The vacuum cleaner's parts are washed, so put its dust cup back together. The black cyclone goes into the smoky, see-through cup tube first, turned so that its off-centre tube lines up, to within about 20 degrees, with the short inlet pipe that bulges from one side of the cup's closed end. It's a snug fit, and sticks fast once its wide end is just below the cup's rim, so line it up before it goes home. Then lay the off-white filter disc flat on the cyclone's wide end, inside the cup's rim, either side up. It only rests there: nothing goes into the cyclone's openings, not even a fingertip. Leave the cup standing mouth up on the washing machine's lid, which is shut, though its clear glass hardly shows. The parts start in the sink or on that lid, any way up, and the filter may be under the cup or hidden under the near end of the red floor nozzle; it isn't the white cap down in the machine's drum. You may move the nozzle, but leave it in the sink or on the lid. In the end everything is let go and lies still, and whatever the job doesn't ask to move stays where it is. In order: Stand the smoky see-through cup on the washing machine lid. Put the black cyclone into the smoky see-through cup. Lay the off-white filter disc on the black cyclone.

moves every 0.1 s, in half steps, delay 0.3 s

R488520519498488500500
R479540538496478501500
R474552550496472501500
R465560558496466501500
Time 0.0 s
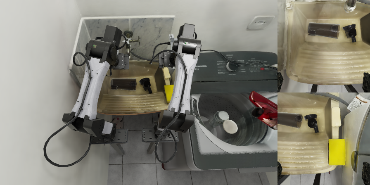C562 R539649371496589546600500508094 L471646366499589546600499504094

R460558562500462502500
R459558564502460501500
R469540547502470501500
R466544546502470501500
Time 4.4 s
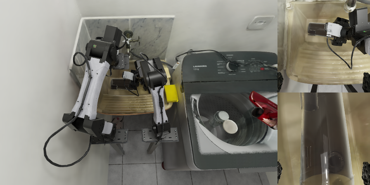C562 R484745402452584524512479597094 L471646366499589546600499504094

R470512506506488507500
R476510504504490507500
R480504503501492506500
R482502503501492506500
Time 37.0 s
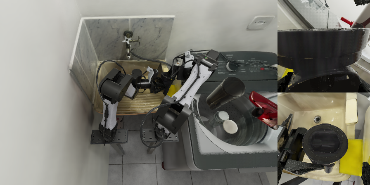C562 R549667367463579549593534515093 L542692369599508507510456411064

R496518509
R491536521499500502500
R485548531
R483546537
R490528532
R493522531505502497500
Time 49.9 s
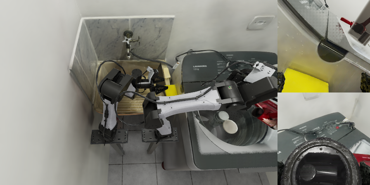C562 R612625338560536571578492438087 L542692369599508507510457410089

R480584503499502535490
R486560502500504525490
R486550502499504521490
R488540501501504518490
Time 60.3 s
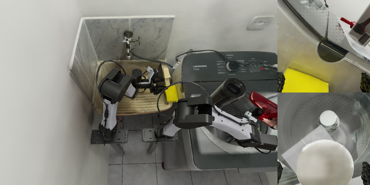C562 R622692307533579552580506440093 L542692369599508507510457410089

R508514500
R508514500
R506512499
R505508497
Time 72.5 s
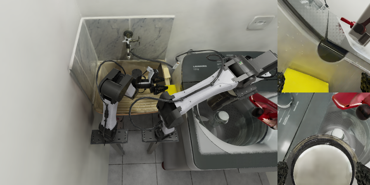C562 R610639337553579530540508409080 L542692369599508507510457410089

R500464492500498502500
R500482492
R499502494498498509500
R499516496497498511500
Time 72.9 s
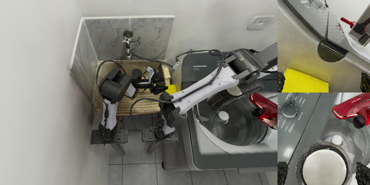C562 R610631337557576532540508409080 L542692369599508507510457410089

R501514498497496511500
R504512499496496509500
R504510499498496507500
R500512502498496507500
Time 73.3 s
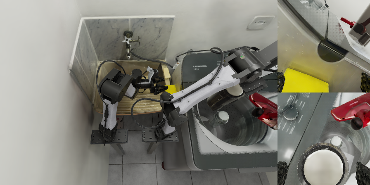C562 R610627336558575531539508408080 L542692369599508507510457410089

R499506502
R499502502
hold
hold
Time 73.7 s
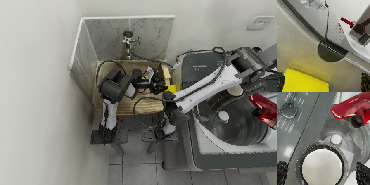C562 R610629335556577531539508408080 L542692369599508507510457410089

hold
hold
hold
hold
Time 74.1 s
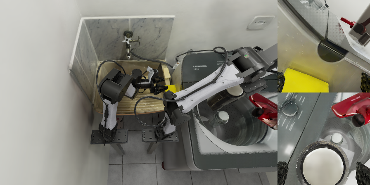C562 R610629336555578531540508409080 L542692369599508507510457410089

hold
hold
hold
hold
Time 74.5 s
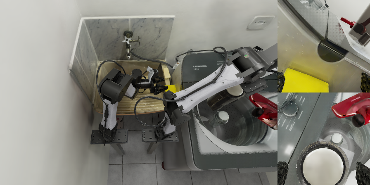C562 R610629336555578531540508409080 L542692369599508507510457410089

hold
hold
hold
hold
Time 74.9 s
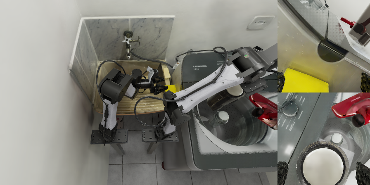C562 R610629336555578531540508409080 L542692369599508507510457410089

done
